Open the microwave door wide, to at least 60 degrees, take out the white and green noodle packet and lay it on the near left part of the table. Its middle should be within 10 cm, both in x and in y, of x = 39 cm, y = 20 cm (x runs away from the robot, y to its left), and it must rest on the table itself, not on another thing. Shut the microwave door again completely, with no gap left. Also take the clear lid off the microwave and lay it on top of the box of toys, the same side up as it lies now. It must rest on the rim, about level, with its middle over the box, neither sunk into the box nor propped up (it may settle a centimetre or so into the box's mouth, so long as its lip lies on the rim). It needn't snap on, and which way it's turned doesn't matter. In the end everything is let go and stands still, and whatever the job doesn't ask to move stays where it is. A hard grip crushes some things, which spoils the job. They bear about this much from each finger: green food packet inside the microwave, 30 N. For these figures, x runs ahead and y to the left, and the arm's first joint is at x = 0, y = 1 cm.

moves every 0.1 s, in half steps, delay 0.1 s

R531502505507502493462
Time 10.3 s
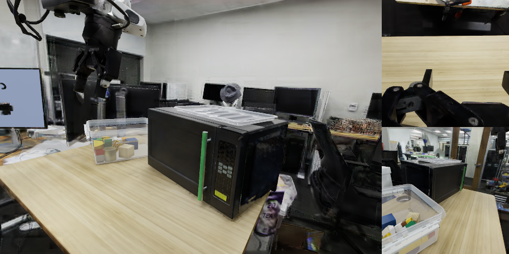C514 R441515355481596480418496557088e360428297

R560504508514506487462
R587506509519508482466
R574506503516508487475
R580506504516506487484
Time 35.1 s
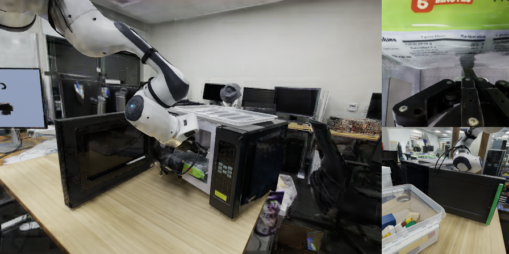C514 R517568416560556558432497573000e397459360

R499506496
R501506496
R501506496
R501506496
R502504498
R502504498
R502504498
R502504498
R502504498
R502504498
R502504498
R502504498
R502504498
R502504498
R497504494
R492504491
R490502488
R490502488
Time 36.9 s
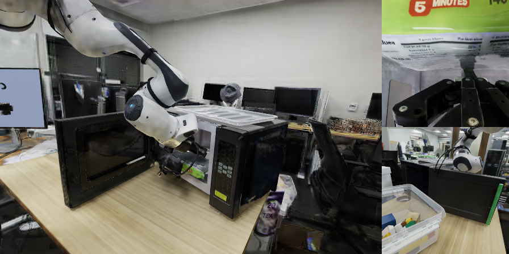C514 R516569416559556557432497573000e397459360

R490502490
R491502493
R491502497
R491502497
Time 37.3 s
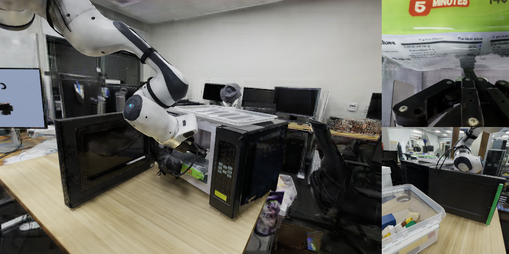C514 R516569415560557557433497574000e397459360

R492502499
R492502499
R492502499
R492502499
R492502499
R492502499
R492502499
R492502499
R499470504510498488540
R508438511521498478540
R493430495532506484540
R478426481541512493540
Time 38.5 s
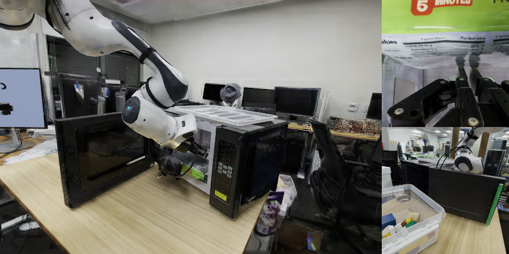C514 R517568414562553558433496574016e396458359

R456428469543514503540
R438432458540512509533
R427432452539510512525
R446436471532508507516
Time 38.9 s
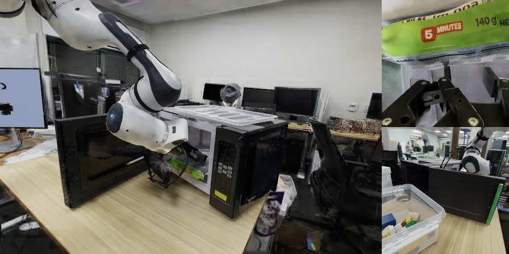C514 R511565407564547561439483577050e394452355

R446436469532508509508
R447438467537510512500
R451440466537512514500
R459446464542512517500
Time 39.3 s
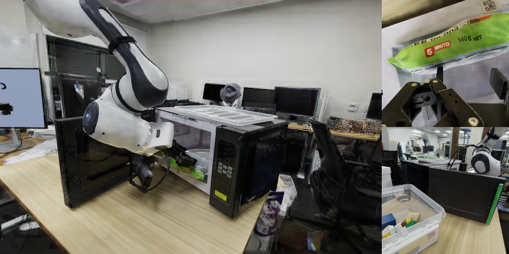C514 R502565399563547562446470578062e391445347

R468448467546514520500
R479456471550514522500
R484462476553514523500
R489466482553514523500
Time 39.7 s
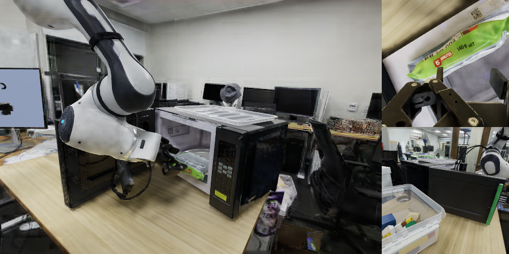C514 R496565392562546564456453576062e390441341

R493468485553514525500
R496468487551514526500
R498468486551514526500
R502470489551514524500
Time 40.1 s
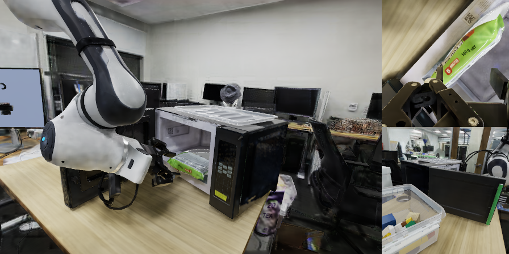C514 R492567386561541568475429566062e392440338

R505470493551514524500
R510474500551514524500
R515480505551514526500
R520486511549514526500
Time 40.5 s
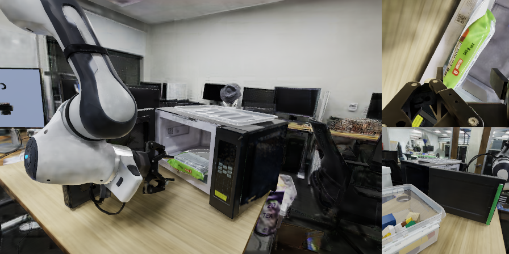C514 R489568382561536571492414550062e395441337

R523490514549514526500
R533494525547514524500
R542498531547516524500
R561498548535512514500
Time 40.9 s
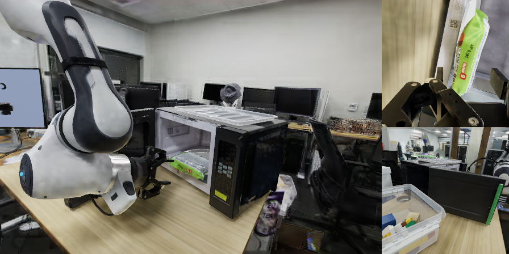C514 R488571383560532574511406532062e398443339

R575494558525510504500
R582490565516506497500
R579488559511506494500
R574488550509506492500
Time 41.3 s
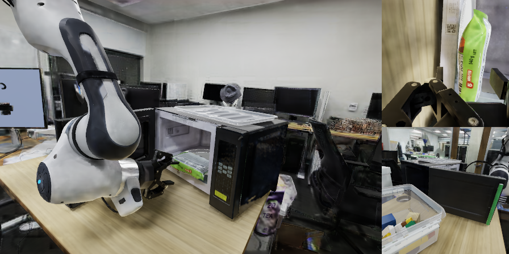C514 R491574388560530575518404523062e401447342

R566488541507506493500e528524507
R561486536507506495500e527518501
R558482532507506495500
R558480528505506493500
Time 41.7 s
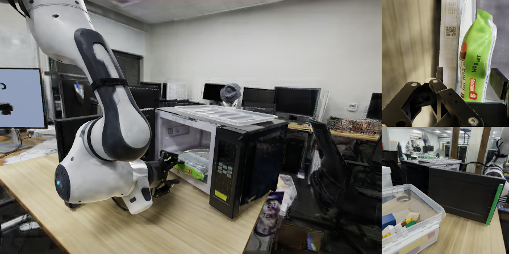C514 R495576393559528575518404522062e404450345

R555480527505506493500
R552480530505506493500
R550480528505506493500
R547480522505506493500e515508495
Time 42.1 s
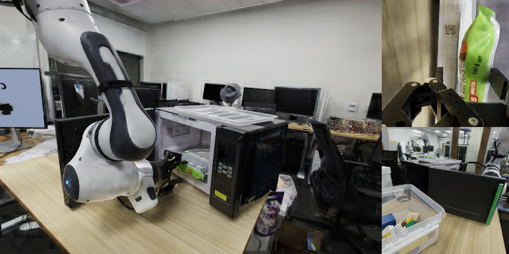C514 R498576395559528575518404522062e406452345

R544478519505506495500e513506492
R541476513505506493500
R539476512505506493500
R537476512503506493500
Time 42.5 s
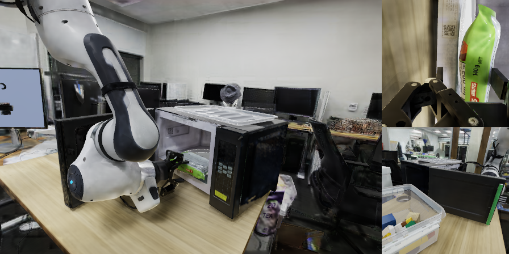C514 R499577397560528575518404521062e407452345

R537476512503506493500
R532480511503504493500
R522486508501504494500
R511494502
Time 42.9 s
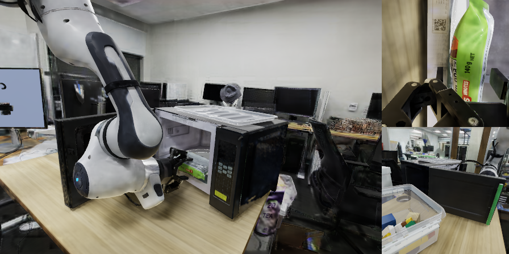C514 R503574398561525575517403519062e407452344

hold
hold
hold
hold
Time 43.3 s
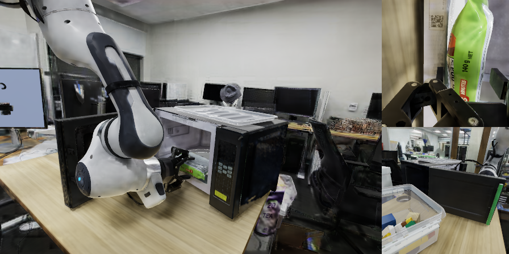C514 R504574398563525574516403519062e407453344

hold
hold
R498500500500500500475
R498500500500500500475
R498500500500500500478
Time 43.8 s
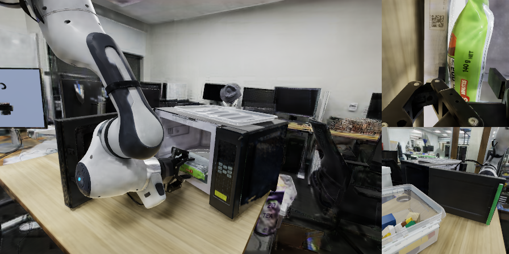C514 R504574398563525574516403519058e407453345

R498500500500500500487
hold
R498496502
R498496500
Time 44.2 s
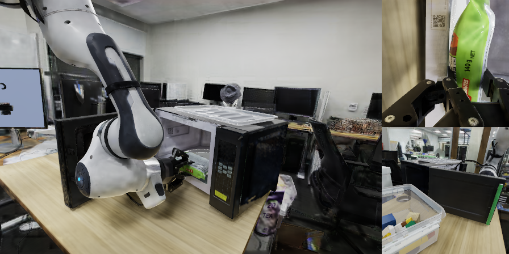C514 R504574398563525574516403519037e407452344

R498496500
R498496500
R498496500
R498496500
R498496500
R496472499
R493448495
R493448495
R493458493
R491472493
R491486493
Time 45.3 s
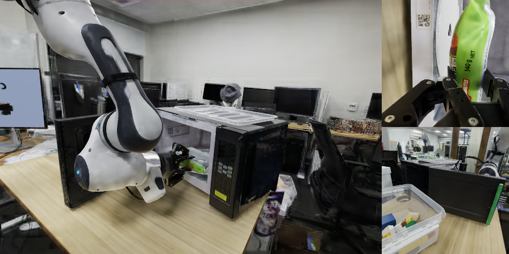C514 R504569398563524574515403518037e406450343

R493492495
R493494497
R496492499
R496492501
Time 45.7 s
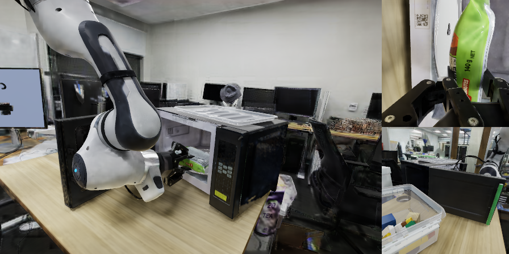C514 R503568397564524573516403519037e405449342

R496494501
hold
hold
hold
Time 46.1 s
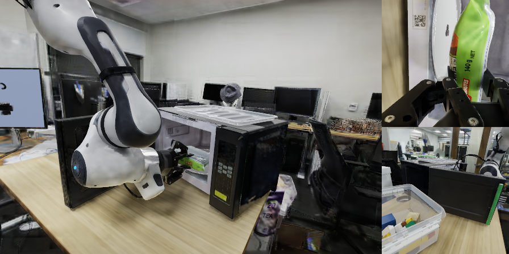C514 R503567397563525574515403520037e404448341

hold
hold
hold
hold
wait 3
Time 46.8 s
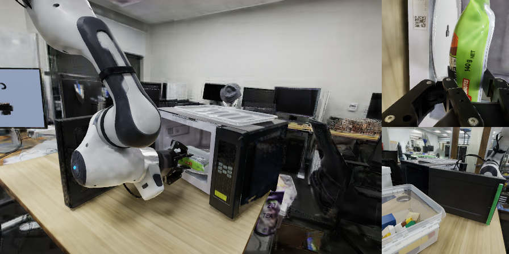C514 R503567397563525574516403519037e404448341

R480498481
R459494461
R439490440
R444482445
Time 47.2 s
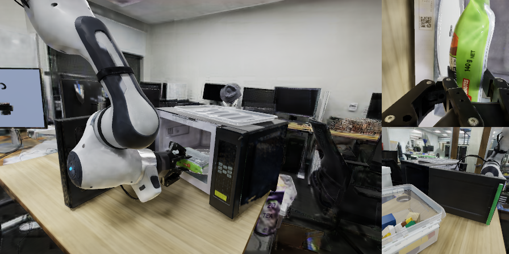C514 R500569395562527574517404520037e403447340

R437466444503498495500
R433454445503494493500
R429446439503494493500
R442450449503496491500
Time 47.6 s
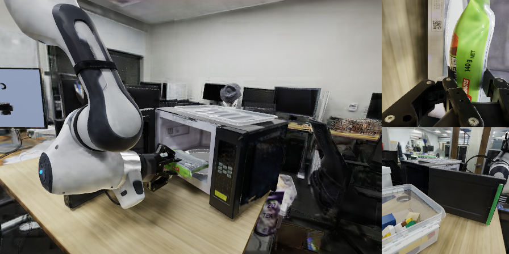C514 R492568387560528574519404521037e400443335

R446412457501486494500
R447376465499476494500
R452342468497470494500
R469364473499480496500
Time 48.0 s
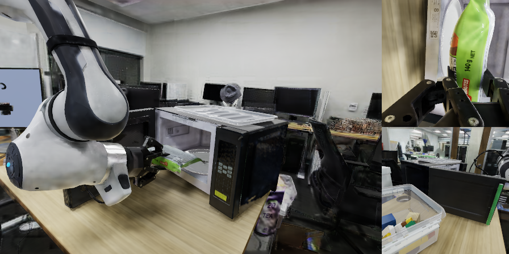C514 R483560382553530580517405525037e393436326

R467354475499480496500
R460352479498474498500
R454342480496468501500
R453326478496466501500
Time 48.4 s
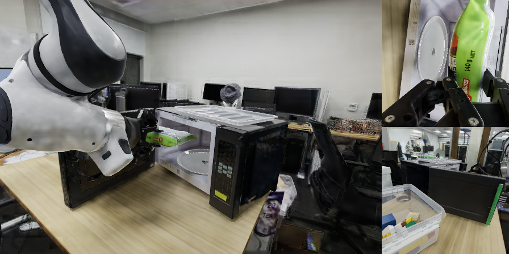C514 R479543380542532585514405529037e380429311

R449320476496466499500
R464366480498478498500
R447382489496474499500
R424398497494466499500
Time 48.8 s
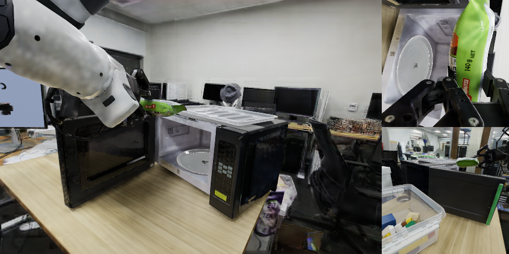C514 R471519377524536590509407535037e362428293

R404424509492460499500
R395436516494460499500
R398454518494462501500
R396476520494464501500
